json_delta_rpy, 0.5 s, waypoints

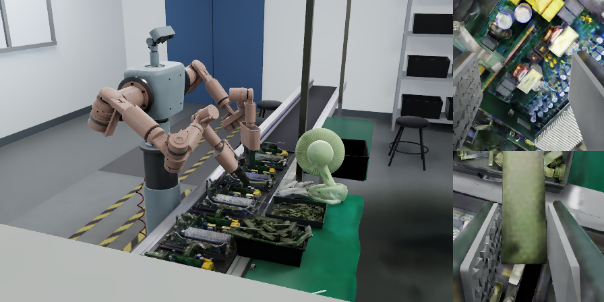R 462 -115 167, 56 20 -80, 30 -95 -3, 21. L 411 108 154, 1 0 -100, 63 -78 1, 42. Camera 946 -1677 893, -32 88 -34, 94 34 0

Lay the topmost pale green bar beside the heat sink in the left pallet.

{"right": {"position": {"x": -56.2, "y": 98.4, "z": -10.6}, "rotation": {"roll": 2.1, "pitch": 2.1, "yaw": 30.0}, "grip": 0.10}, "left": {"position": {"x": 5.7, "y": -19.9, "z": 19.0}, "rotation": {"roll": -0.3, "pitch": 0.2, "yaw": 13.9}}}
